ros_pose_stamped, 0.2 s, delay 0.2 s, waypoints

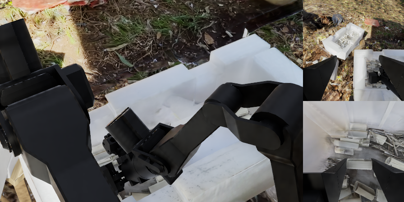R 377 -14 38, 55 15 -82, 9 -99 -11, 44. L 350 154 364, 77 1 -64, 2 -100 1, 86. Camera -127 209 850, 59 -35 -73, -51 -86 0
right_pose: {position: {x: 0.3774, y: -0.0139, z: 0.0377}, orientation: {x: -0.954, y: -0.028, z: -0.291, w: 0.068}}
right_gripper: {position: 0.0445}
left_pose: {position: {x: 0.3497, y: 0.1536, z: 0.3637}, orientation: {x: 0.905, y: 0.009, z: 0.426, w: 0.000}}
left_gripper: {position: 0.0860}

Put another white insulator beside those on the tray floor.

right_pose: {position: {x: 0.3777, y: -0.0190, z: 0.0652}, orientation: {x: -0.954, y: -0.027, z: -0.290, w: 0.076}}
right_gripper: {position: 0.0356}
left_pose: {position: {x: 0.3496, y: 0.1537, z: 0.3636}, orientation: {x: 0.905, y: 0.009, z: 0.426, w: 0.000}}
